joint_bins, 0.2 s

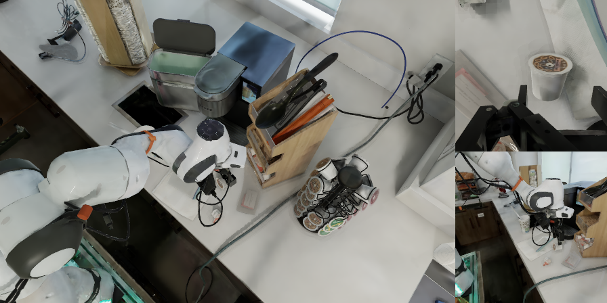R joints -11 11 2 -127 -3 144 5, 566 -95 62, 9 -3 -100, 23 97 -1, 70. Camera 263 -377 1056, 35 30 -89, 65 -76 0

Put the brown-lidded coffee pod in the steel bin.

128 132 128 128 128 133 128 201
